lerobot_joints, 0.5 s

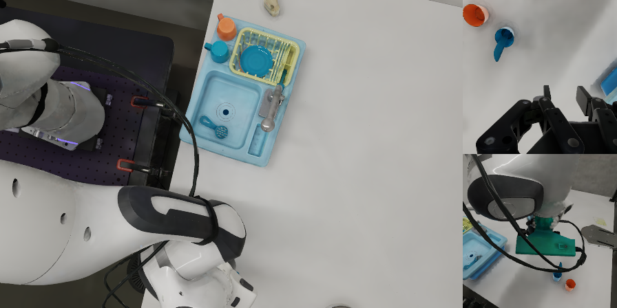R joints -38 15 7 -134 19 150 -70, 462 -244 221, 13 17 -98, -41 91 10, 40. Camera 434 -72 1053, -1 6 -100, 98 20 0
{"j1.pos": -38.5, "j2.pos": 15.2, "j3.pos": 7.3, "j4.pos": -134.1, "j5.pos": 19.0, "j6.pos": 149.9, "j7.pos": -70.2, "grip.pos": 46}

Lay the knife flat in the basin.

{"j1.pos": -38.5, "j2.pos": 34.1, "j3.pos": 3.0, "j4.pos": -123.0, "j5.pos": 21.0, "j6.pos": 165.5, "j7.pos": -57.7, "grip.pos": 45}
